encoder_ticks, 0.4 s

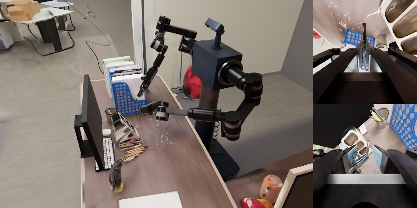R joints 15 75 -83 76 82 109, 511 -77 303, 53 5 -85, -52 -77 -37, 36. L joints 13 60 -72 54 -43 52, 513 -34 208, 14 -79 -59, 96 26 -12, 5. Camera 868 1242 1154, -28 -78 -56, -94 34 0
2222,2903,1098,2908,2975,3290,36,2193,2736,1232,2659,1560,2638,5

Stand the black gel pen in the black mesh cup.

2222,2903,1098,2908,2975,3290,38,2196,2720,1217,2634,1580,2653,4
